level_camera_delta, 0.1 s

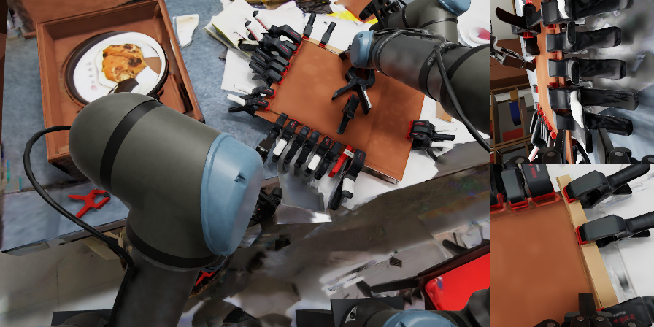R 305 705 664, -46 84 29, 63 7 77, 0. L 70 705 364, 44 34 83, -27 93 -24, 31. Camera 768, 2 91 41, 100 -2 0

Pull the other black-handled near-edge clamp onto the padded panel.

R501504499499500499500 L507507511500500500496
